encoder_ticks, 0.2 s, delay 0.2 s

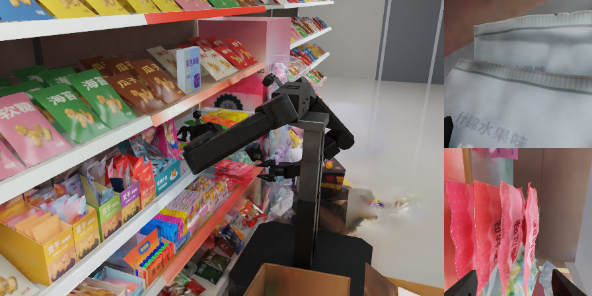R joints 37 28 28 -101 82 -28 28, 195 -194 -213, 98 11 -14, 14 2 99, 56. L joints 60 -46 -89 129 24 59 -57, 442 152 42, 90 -16 -40, -31 -88 -35, 99. Camera -393 1723 644, 36 -87 -34, -92 -38 0
2470,2371,2361,903,2977,1735,2366,56,2735,1524,1032,3519,2323,2721,1402,99

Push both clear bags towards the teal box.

2470,2371,2361,903,2977,1735,2366,56,2731,1524,1024,3509,2286,2762,1362,100
